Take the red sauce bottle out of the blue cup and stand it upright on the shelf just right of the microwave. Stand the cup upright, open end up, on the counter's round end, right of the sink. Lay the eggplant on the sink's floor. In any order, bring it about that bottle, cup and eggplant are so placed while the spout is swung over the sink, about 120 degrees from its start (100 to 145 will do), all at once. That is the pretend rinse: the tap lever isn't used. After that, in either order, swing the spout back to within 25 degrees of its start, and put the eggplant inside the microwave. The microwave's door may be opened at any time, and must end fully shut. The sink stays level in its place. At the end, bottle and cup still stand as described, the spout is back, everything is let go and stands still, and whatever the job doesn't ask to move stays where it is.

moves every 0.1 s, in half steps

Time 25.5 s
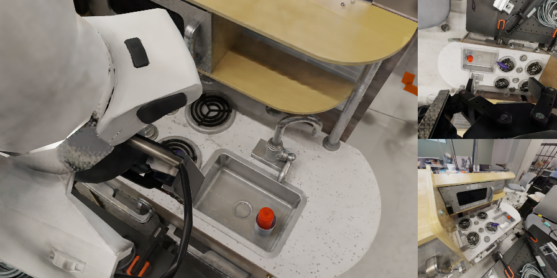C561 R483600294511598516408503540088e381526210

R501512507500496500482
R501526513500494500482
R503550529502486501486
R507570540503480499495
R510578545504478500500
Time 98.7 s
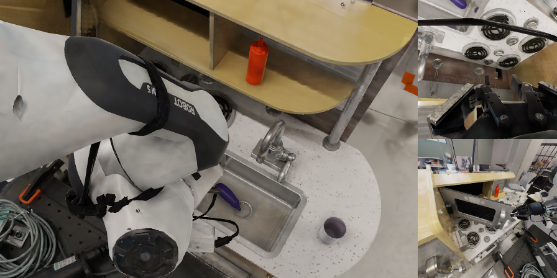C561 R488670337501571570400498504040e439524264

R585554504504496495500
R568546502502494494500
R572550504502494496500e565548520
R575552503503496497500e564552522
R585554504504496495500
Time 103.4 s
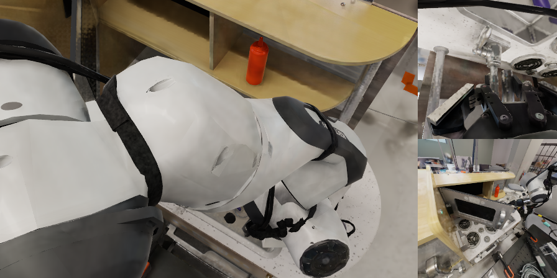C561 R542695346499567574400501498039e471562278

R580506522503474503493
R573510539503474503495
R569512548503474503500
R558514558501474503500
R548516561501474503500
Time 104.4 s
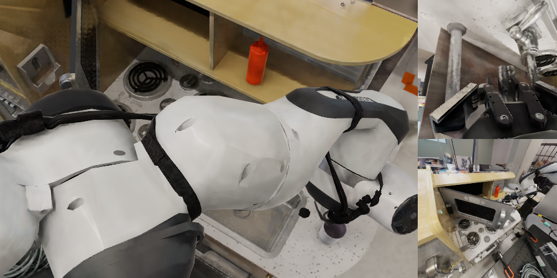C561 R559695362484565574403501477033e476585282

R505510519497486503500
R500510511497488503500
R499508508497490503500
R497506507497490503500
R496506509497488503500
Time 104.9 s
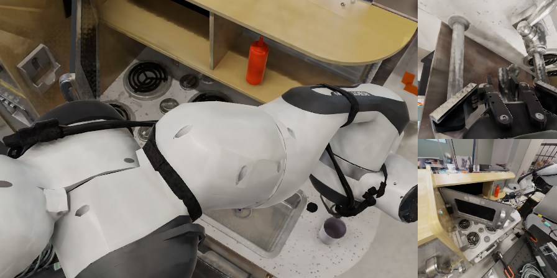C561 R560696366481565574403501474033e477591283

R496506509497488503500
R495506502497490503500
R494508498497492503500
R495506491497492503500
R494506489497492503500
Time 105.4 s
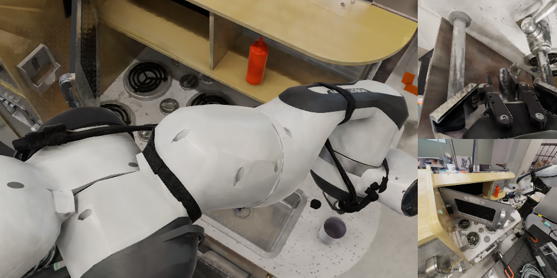C561 R561696368480565574404502473033e476594283

R492504488496492505500
R492504488496494505500
R494504489497496503500
R497504492
R498502495
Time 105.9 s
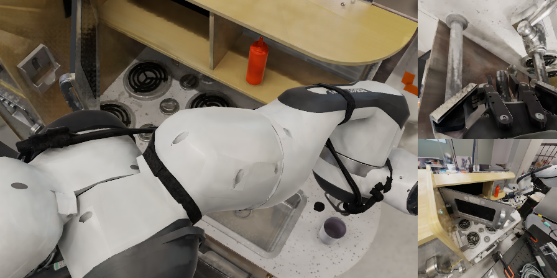C561 R560696367478566572405500470033e477595283

hold
hold
R500498500502500501519
R500498500502500501519
R500498500502500501516
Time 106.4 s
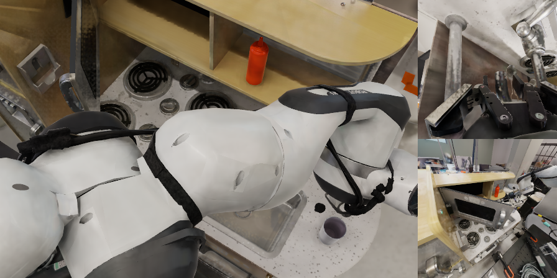C561 R560696367477566572405499470049e477596283

R499500502500500500507
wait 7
R503500493
R508500481
R516500457
R522500431
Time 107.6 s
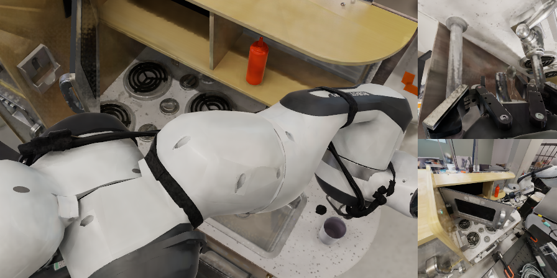C561 R561697365477566571405499470052e477595282

R509504411
R492506397
R481506419
R457502426
R437500431
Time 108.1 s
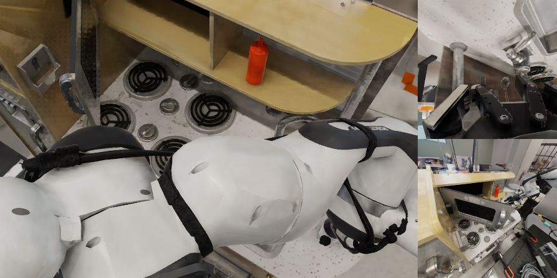C561 R561701351477566571404498471052e479593277

R423500429
R417502427502496496500
R414506426500498494500
R420506432500498494500
R417514440496494490500
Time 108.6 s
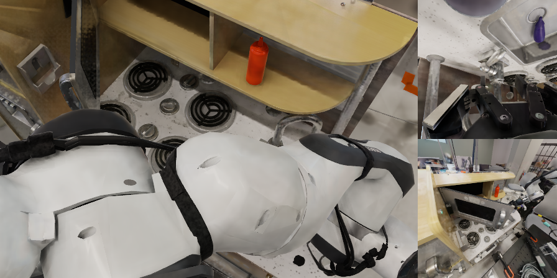C561 R549706341473567570406497466052e479583275

R415522450492488488500
R430516460492490488500
R428526475486482486500
R427536483482474482500
R440530484483476484500e481466525
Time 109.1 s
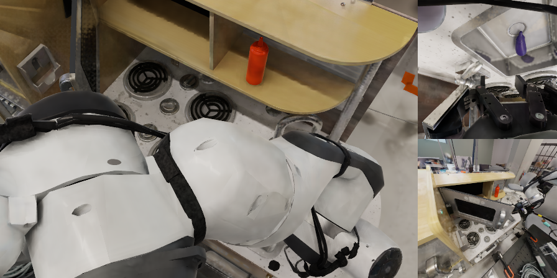C561 R537713337469571563410499457052e477580278

R436536487479472483500e479474530
R438538488479470483500
R447534487483474482500
R450532490485474483500
R455530488486478486500
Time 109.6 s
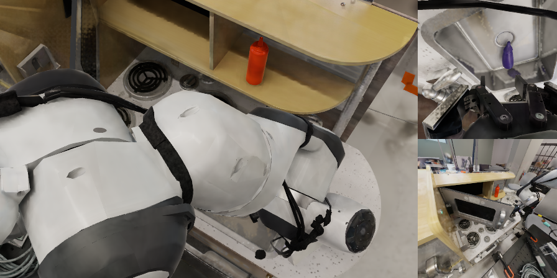C561 R527721339465580549418499443052e474580284

R461528484488480487500
R468526483490482487500
R475524481489484489500
R483520478491486490500
R485516479493488491500e495492507
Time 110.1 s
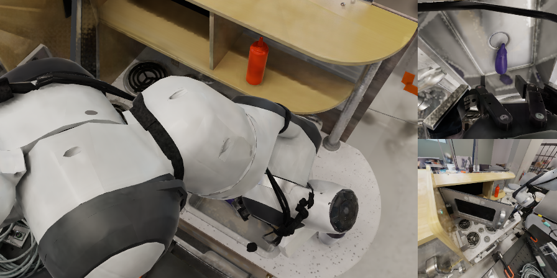C561 R522725340463583541424498436052e472580288

R487516479493490491500e497492503
R487514479493490491500
R483514484495490491500
R486510488496492494500
R488508487496496494500
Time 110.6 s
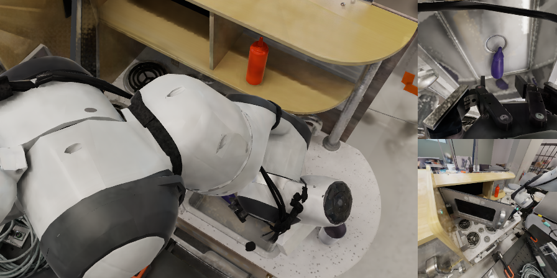C561 R520727339463585537427498432052e472581289

R493504486498498495500
R495502485498498495500
R496500483
R498500484
R495498487
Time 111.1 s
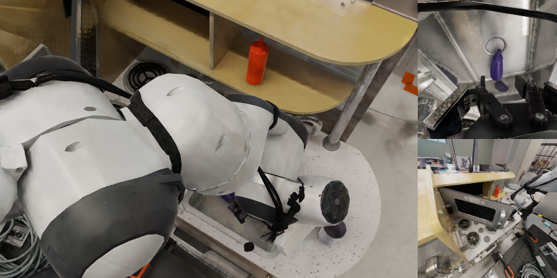C561 R520728338464586536427498432052e472581289

R495496491
R496492494
R498490499
R500488500
R499492502
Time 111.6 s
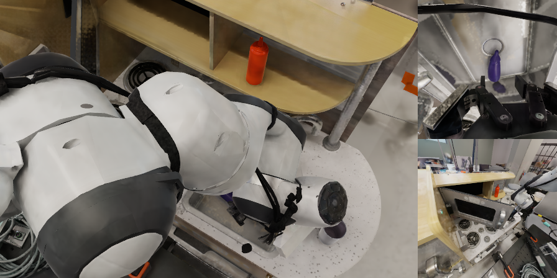C561 R519728337465587535428499431052e471580289

R500496500
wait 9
R501506503
R500510504
R496522509
R492534514
R488548519503502499500
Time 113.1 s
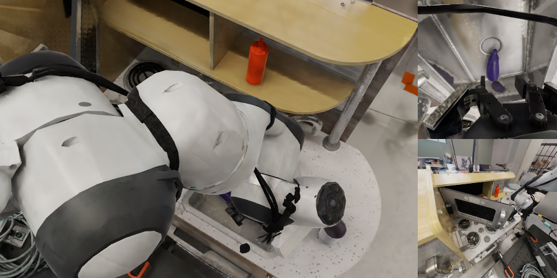C561 R518729337464587535428498431052e471580289

R490556524
R490560529
R492562529
R496558531
R496554531e510554496
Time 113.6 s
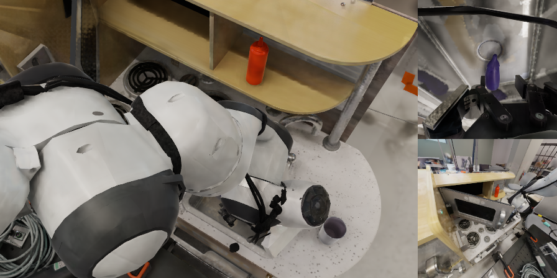C561 R514737340465587535428498431052e471586291

R499548528e509548493
R500542526
R503532519
R507524516
R508518512
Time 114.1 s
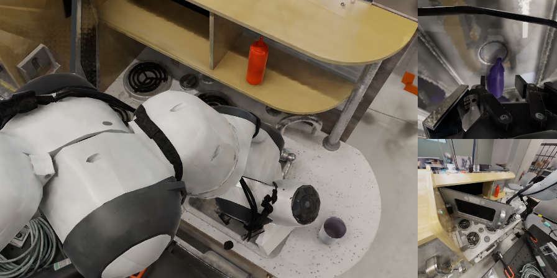C561 R513743342465587536428499431052e472591292

R509512510
R510510508502502501460
R508510507502502501460
R508510507502502501460
R507510505500502500460
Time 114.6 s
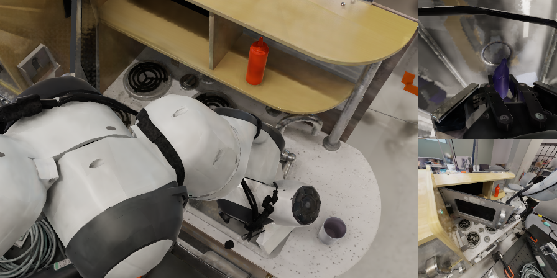C561 R513743343466586537427500431028e472592291

R506508502500502500470
R502508501498502499475
R500508500498502499475
R498508499498500499475
R498508499
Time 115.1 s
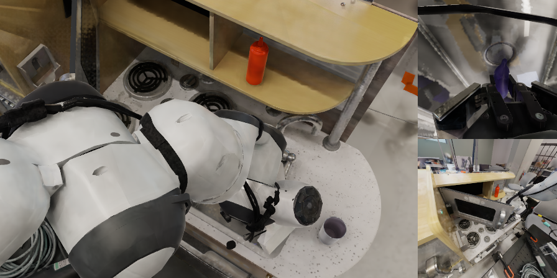C561 R514743344466586537427501432025e473592290

R498508499
R499508497
R497508497
R497498497
R500490496
R500468494
R501444492
R502418490
R501396487
R496382483e493386480
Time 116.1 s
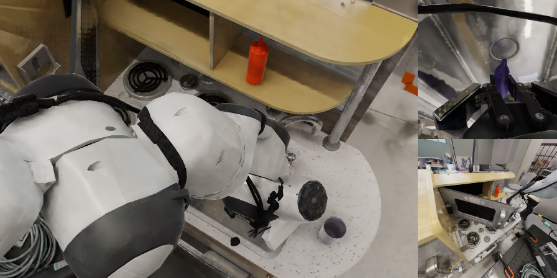C561 R517738345468587538427502432025e472588290

R490376477e489380478
R482390475
R476406479500500506490
R469430481499500508490
R466450484499498508490
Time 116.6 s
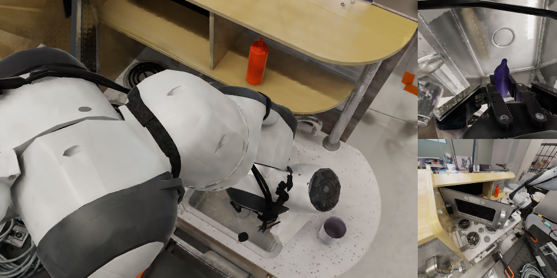C561 R519726343469588537427503432025e472578288

R467462486499498508490
R469466487499498508490
R471466490500498506490
R475464492500498506490
R479466493
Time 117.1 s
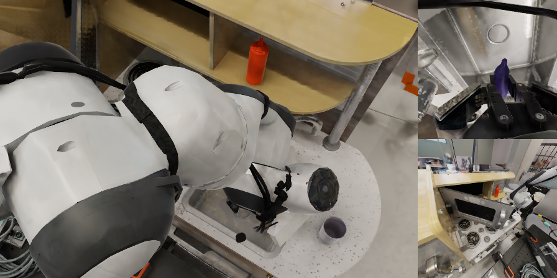C561 R517724342467587537427501432025e471575287

R485474494
R490484494
R494496493
R500504494
R503508497
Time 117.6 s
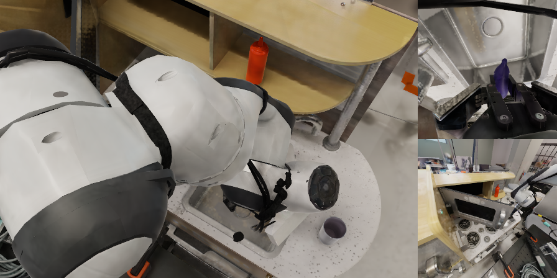C561 R515720341466587536427500432025e470572287

R504508500
R505508504
R505506504
R504506506
R505506504
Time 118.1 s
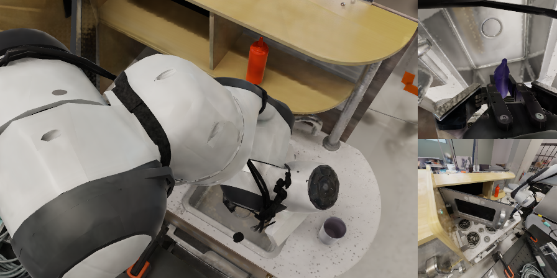C561 R515720341466587536427500431025e470572287

R505506504
R506506502
R506506502
R506506502
R503504503
R501502503
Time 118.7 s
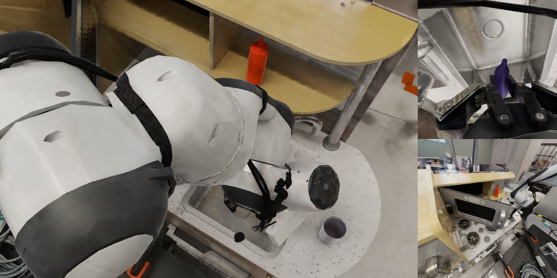C561 R515721341466587536427500431025e470572287

hold
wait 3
R496486500502506501490
R491472501504512502490
R478438502507526503490
R464402498511536505490
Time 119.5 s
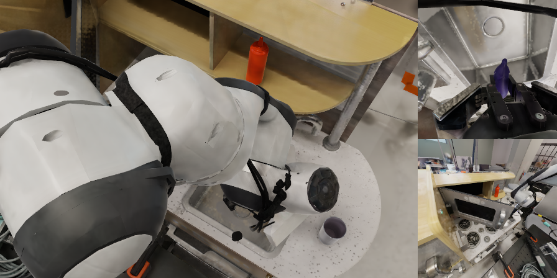C561 R515719343467586539423500436025e470570287

R450370495511546505490
R443348487511550505490
R434338482511554505490
R430336476511554505490
R425342478510554506490
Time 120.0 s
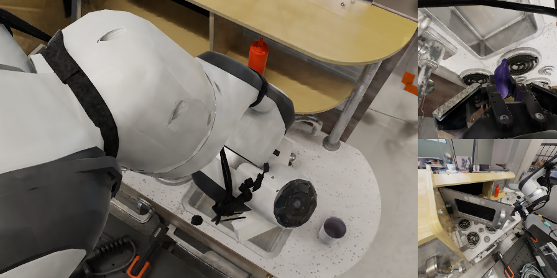C561 R509696346478580556407501463025e463550280

R424350480508552506490
R422364496510548508490
R422376511511546511490
R428400529511538515490
R435420536511534515490
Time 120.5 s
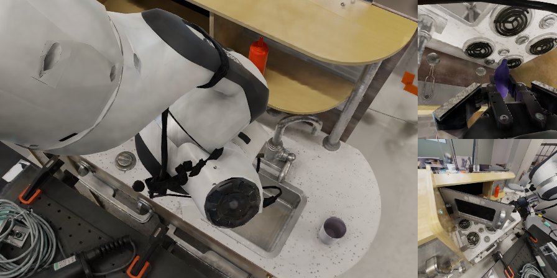C561 R498674352490572569401495491025e450534273

R445438538509528515490
R451450545509526515490
R453458552508522516490
R452460560510522517490
R463470543508516512490
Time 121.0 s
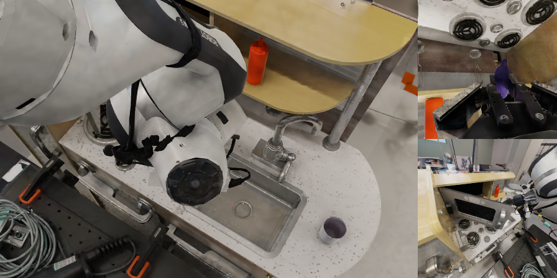C561 R490666365492564576401483504025e445531274

R467468549508516512490
R469466554510518513490
R468462567514520514490
R473470550509516510490
R473476556509514510490
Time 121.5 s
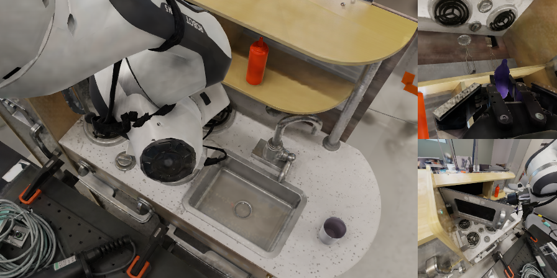C561 R485661377495557582404475511025e443531276

R477480562508514512490
R480484563506514511490
R482492575505512509490
R488502582504512506490
R493510564500510504490
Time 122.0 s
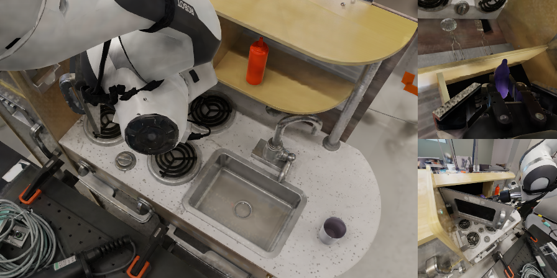C561 R481656391497550586407467516025e443532280

R500518569497510501490
R503522571496508498490
R507520557495506496490
R505522556495504496490
R505522550495504496490
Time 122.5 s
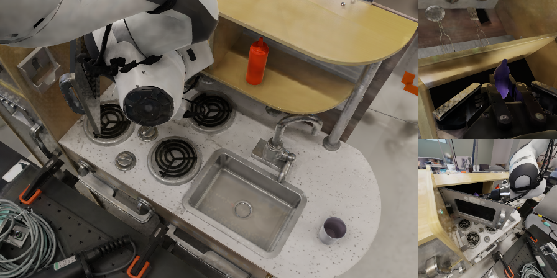C561 R481656403499548587408465518025e445538286

R505522545495506496490
R506520539494504493490
R504520523494504493490
R504522517494502493490
R504522512493502495490
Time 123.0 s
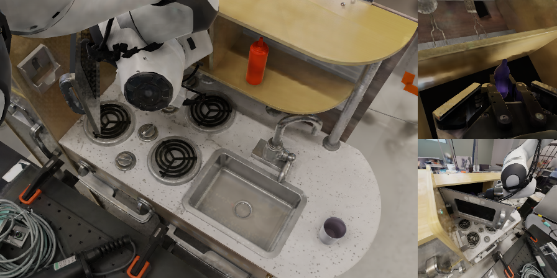C561 R481657411500547588409464519025e447542290

R504524510492502494490
R503524510492502494490
R501522509492502494490
R499522508494502493490
R500524504494502493490
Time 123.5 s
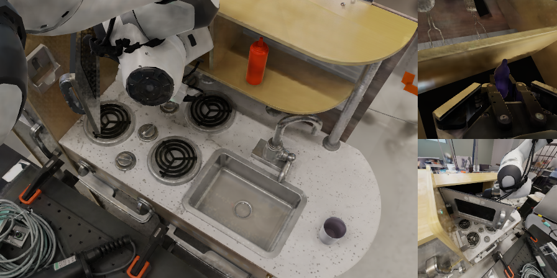C561 R482659414500547588409464519025e448544292

R502522501494502493490
R502520494492502494490
R503516493492502494490
R501514492492500494490
R501512492492500493490
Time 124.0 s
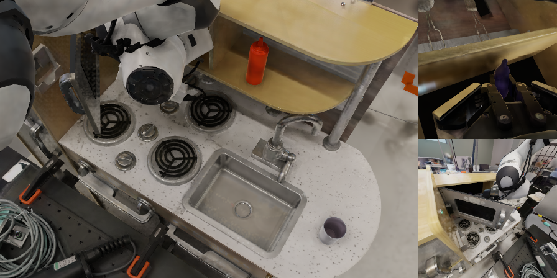C561 R482660415501548588409464520025e448545293

R499514491492500494490
R499512493493500495490
R500508496
R502504496
hold
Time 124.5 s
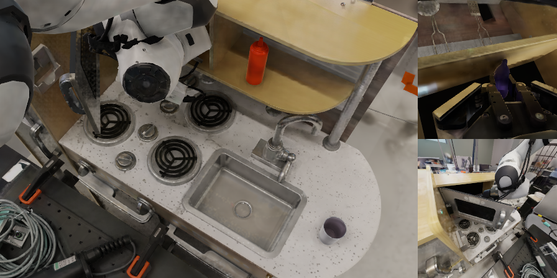C561 R482661414502550586408467521025e448545294

hold
R501502498500500500521
R501502498500500500521
R501502498500500500521
R501500498502500501513
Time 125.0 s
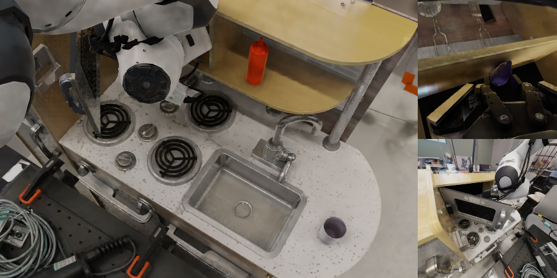C561 R482662414502551586408468521043e448546294

R500498500502500501505
R499496502
R499496502
R499496502
R499496502
R499496502
R499496502
R499496502
R499494491
